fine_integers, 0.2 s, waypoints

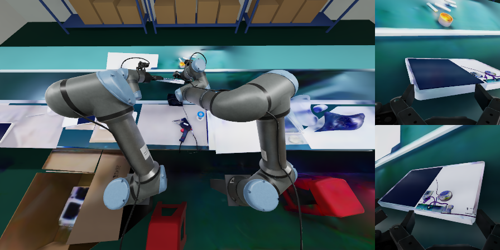R 775 78 107, 45 45 -77, -4 -85 -52, 88. L 801 249 101, 59 -51 -63, -36 -86 36, 88. Camera 67 0 771, 42 1 -91, 1 -100 -1
77514,7816,10747,-25446,2142,-5891,8760,80115,24853,10134,24522,-2854,9696,8760

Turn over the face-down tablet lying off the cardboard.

76118,8135,8446,-25526,2691,-4121,8760,78393,24997,7672,24954,-2721,8585,8760
